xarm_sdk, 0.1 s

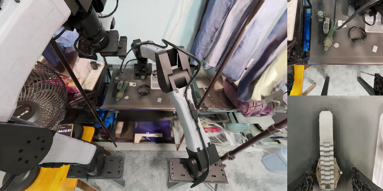R 513 26 14, 30 0 -95, 4 -100 1, 45. L 281 129 315, 47 -2 -88, -1 -100 1, 94. Camera -94 -5 573, 63 3 -78, 3 -100 -2
right.set_servo_cartesian([512.6, 26.1, 14.4, 179.4, -17.6, 2.5])
right.set_gripper_position(405)
left.set_servo_cartesian([281.0, 128.7, 315.4, 179.1, -28.3, 0.1])
left.set_gripper_position(850)

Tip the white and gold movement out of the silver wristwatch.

right.set_servo_cartesian([515.0, 32.2, 14.3, 179.4, -19.0, 3.5])
right.set_gripper_position(410)
